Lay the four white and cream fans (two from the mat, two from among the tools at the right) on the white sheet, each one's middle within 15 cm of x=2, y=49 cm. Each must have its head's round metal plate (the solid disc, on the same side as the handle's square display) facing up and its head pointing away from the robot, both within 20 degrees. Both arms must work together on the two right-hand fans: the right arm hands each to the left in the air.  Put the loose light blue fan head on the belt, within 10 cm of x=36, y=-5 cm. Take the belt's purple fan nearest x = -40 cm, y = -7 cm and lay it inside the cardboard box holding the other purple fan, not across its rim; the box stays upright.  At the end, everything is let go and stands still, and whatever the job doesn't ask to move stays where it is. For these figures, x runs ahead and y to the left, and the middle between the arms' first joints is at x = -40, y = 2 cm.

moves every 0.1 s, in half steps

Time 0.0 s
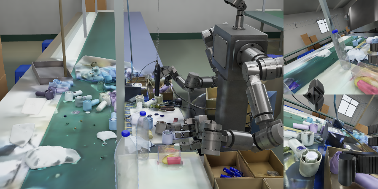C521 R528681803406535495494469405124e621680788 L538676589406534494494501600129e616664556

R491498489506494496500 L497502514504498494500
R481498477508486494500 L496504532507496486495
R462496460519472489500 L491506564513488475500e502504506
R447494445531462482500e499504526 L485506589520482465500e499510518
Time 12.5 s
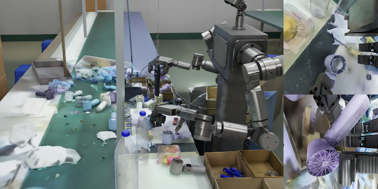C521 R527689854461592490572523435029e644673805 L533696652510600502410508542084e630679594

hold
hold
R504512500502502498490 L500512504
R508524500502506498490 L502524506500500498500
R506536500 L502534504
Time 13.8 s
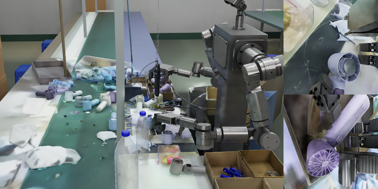C521 R528703854462592492571524433029e637675799 L533708652510600501410509542084e632679597

R500506500
hold
hold
hold
hold
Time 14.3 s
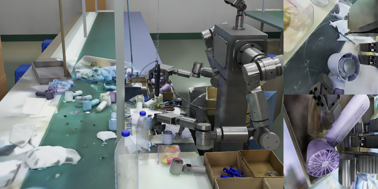C521 R528704854462592492571524433029e637675799 L533708652510600501410509542084e632679597

R500500500500500500514 L500502500500500500460
R500500500500500500506 L500504500500500500460
R500500500500500500514 L500502500500500500465
R500500500500500500513 L500502500500500500460
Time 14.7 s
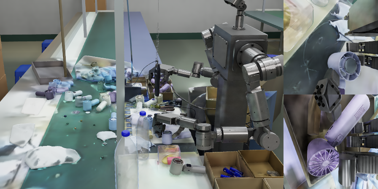C521 R528704854462592492571524433031e637675799 L533708653510600501410508542039e632679597

R500500500500500500513 L500502498500500500472
R500498500500500500509 L500500500500500500472
R500498500500500500512 L500500500500500500472
R500500500500500500510
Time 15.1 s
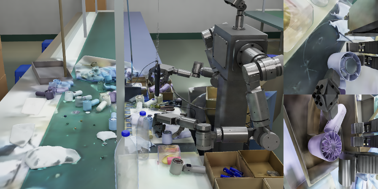C521 R528704854461592492571524433046e637675799 L533708653509600501410508542039e632679596

R500476498 L500482500
R500450498 L500464500
R496436470500498498500 L499438490
R497438442500498494500 L499418484
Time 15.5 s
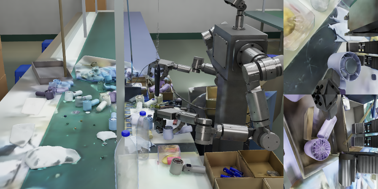C521 R527692849462592491571523434048e643673801 L534699652512599503410510542039e631679593

R494460418498498492512 L501414450496504504490
R495488396496494492512 L504414418496506506490
R496500386496484494514 L515444399498506504490
R500506386494478494510 L518472383498506506490e514482429
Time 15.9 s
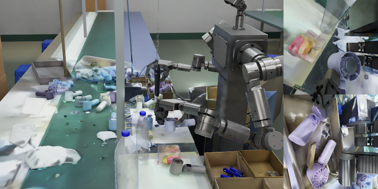C521 R526689830467593486576518438064e654669806 L534683637507600501411506545039e626677580

R506498384500472496512 L522490379500506504490e523484441
R512494384506466498509 L525504377500506502490
R516492383510464499500 L517508375502504502490
R520488387516466501500 L509510374502504502490
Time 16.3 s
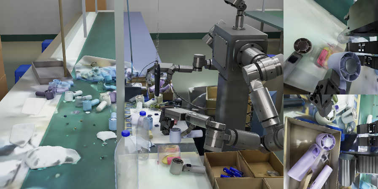C521 R529689801474595483591518461075e658666819 L539684607505600500413504549039e630672566

R517512415512474501500e497498516 L499510376
R511536450508484500500 L491508375498502500490
R505528472500492500500 L484508377
R502520494 L478508379
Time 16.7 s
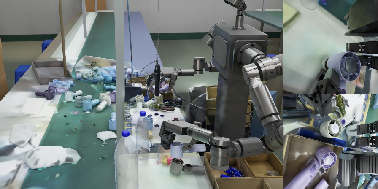C521 R531694791476596485594519472075e659666817 L537686583505600499413504550039e627666557

R500510500e502506464 L479516401500498502490
Re501504480 L484526419
L490528455
L497528488
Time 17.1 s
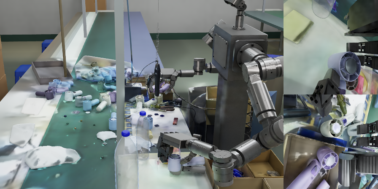C521 R531696791476596485594519472075e659667812 L533691565503600499413503549039e619660551

L498514498
hold
hold
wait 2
R498512502500494506500 L502512500504500500490
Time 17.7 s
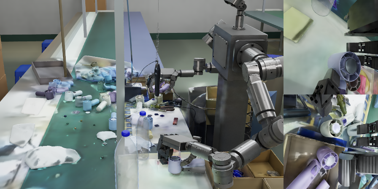C521 R531696791475596485594520473075e658667810 L534693565503600499413503549039e618660551

R494524506499486512500 L502524500510500503490
R496536506498492506500 L502536502508500502490
R498538494 L502548502
R500536500 L500544502
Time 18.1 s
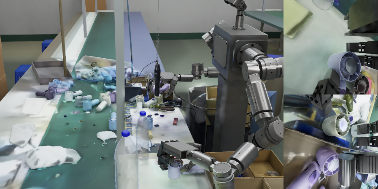C521 R531703792473595484595524478075e653670799 L534702565502600503413500549039e616661553

R500532500 L500538500
R498520498 L500526500
R500514498 L500516500
R500506500 L500510500
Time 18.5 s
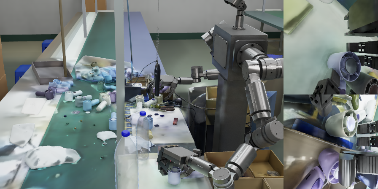C521 R531708792473595483595523478075e652671797 L534707565502600503413500549039e614661554

L500508500
hold
hold
hold
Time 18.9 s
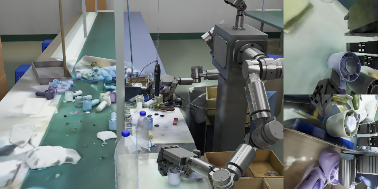C521 R531708792473595483595523478075e651671796 L534707565502600503413500549039e613661555

hold
R500502500500500500460 L500500500500500500540
R500502500500500500460 L500500500500500500540
R500502500500500500472 L500500500500500500540
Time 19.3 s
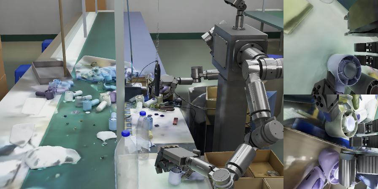C521 R530708792473595483595524478041e651671796 L534707565502600503413500549064e613661555

R500500500500500500472 L500498500500500500508
R500500500500500500472
hold
L500474502
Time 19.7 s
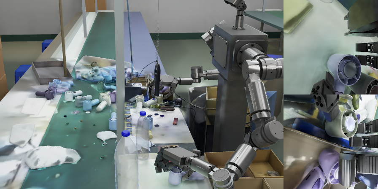C521 R530708792473595483595524478041e651671797 L534706565503600504413500549069e614662555

L500446504
R500484498 L511432527502500502500
R498466496 L517422551502502504500
R506444494500496502490 L524434575504502506500
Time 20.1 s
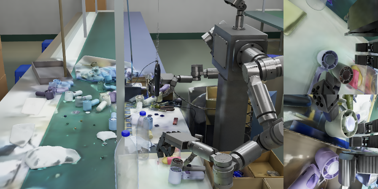C521 R530702791472594483595524478041e653670799 L536691573501600505414498550069e622664555

R515426491500490502490 L527446598506502508500
R543418490496476506490 L520452605506498508500
R569414490493466510490 L514454611506498508500
R578434460493464512490 L504458616508496508496
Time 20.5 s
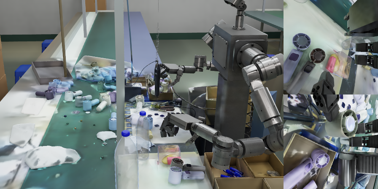C521 R540684787471592473596529496041e660666809 L540681597495599510414490549069e632672566

R580454432493462512490 L494462618508492508500
R567478411493470512490 L484464617508490508500
R556498397495478512490 L482466617508490506500
R544508386495482510490 L480464617508488504500
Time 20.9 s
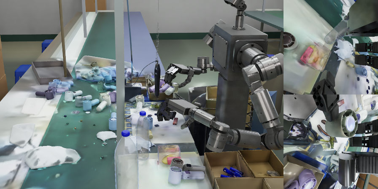C521 R554681767470588463592537514041e665663805 L537674623490598515411484542066e636678582

R534518386498486508490 L480464619508486502500
R522518385498490508490 L482462615506484500495
R516516383498492508490 L488462614504486496495
R504510378498492508490e486512457 L495460604504486494500
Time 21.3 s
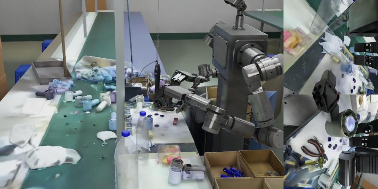C521 R559684741467585459588544521041e665664794 L534666648490598519406484531059e636679601

R492508381498494508490e476516459 L497462594502484492500e498492612
R478502385498496506490 L503462586503484490500e501482624
R466492384498496506490 L506466580503484486500
R452482393498498508490 L504484572503488488500
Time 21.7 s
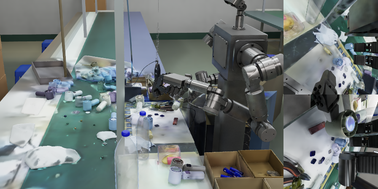C521 R553684716465583457584548523041e657668784 L534658667495598520403491520059e636675624

R441472399496500508490 L503502562503490490500
R440470419498500506490 L498514536502494494500
R443470435498500504490e437522481 L494528508
R460478458e454518498 L496516500
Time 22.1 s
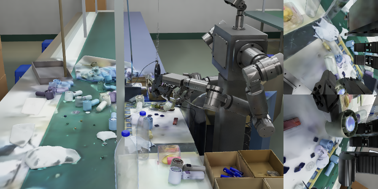C521 R541678699461580455582553522041e645671775 L534662673498598521402495517059e640672631

R473482477
R489492489 Le504496508
Le504496508
hold
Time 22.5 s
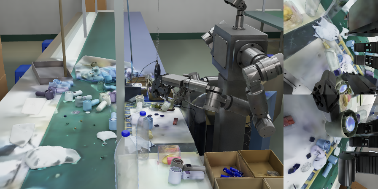C521 R539677697461581455582552522041e642672775 L534662674498598521402494517059e641672631

hold
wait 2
L500512504
L497524510
L492538508
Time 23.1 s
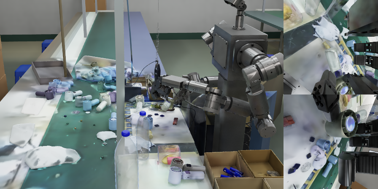C521 R539677697461581455582552522041e642672775 L533665674498598521402494517059e642672630

L488552505
L490548505
L492544502
L496530504
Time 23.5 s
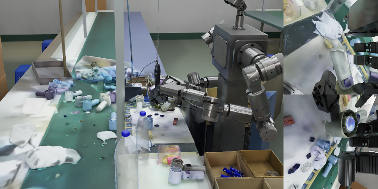C521 R539677697461581455582552522041e642672775 L531676675498598521402495516060e642674623

L496516502
L498508500
hold
hold
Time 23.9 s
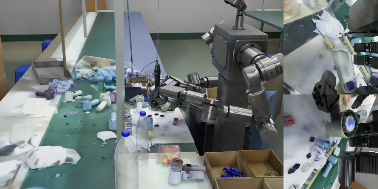C521 R539677697461581455582552522041e642672775 L531677675498598521402495517060e642675622

hold
L498500502502502502460
L498496502502502502460
L500498500502500500482
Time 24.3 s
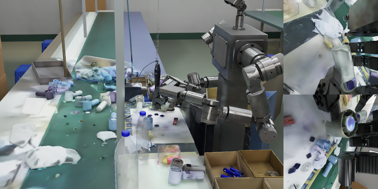C521 R539677697461581456582552522041e642672775 L531677675498598522402494517029e642675620

L500500500500500500482
L500500500500500500482
hold
hold
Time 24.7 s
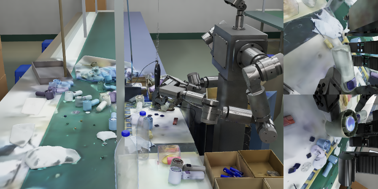C521 R539677697461581456582552522041e642672775 L531677676498598522402494517029e642675621

hold
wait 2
R500500500500500502540
R500500500500500502540
R500500500500500500540
